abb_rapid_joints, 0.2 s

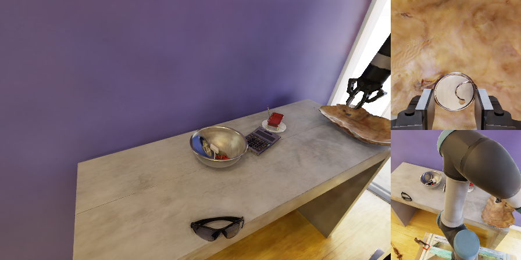R joints -220 -82 132 -144 -82 55, 436 -146 124, 14 6 -99, -99 9 -13, 27. Camera 138 768 477, 73 -40 -56, -49 -87 -1
MoveAbsJ [-220.0,-82.0,131.9,-143.9,-82.0,55.0], vmax, fine, tool0;
g_MoveTo 27.5;

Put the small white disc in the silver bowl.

MoveAbsJ [-215.2,-80.1,129.0,-142.9,-82.3,54.5], vmax, fine, tool0;
g_MoveTo 17.3;
